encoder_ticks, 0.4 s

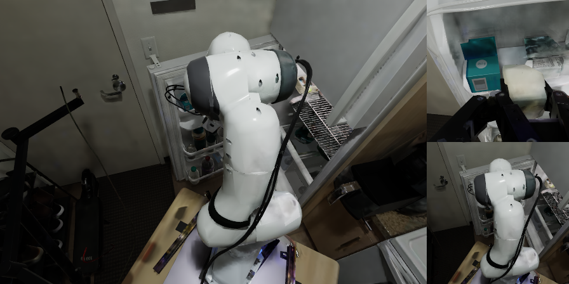R joints 37 19 -1 -130 149 145 27, 504 408 195, 53 73 -43, 77 -63 -11, 38. Camera -197 1 950, 54 26 -80, 44 -90 0
2464,2269,2038,569,3746,3693,2353,38

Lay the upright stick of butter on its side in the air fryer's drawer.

2455,2209,2031,495,3739,3670,2327,38
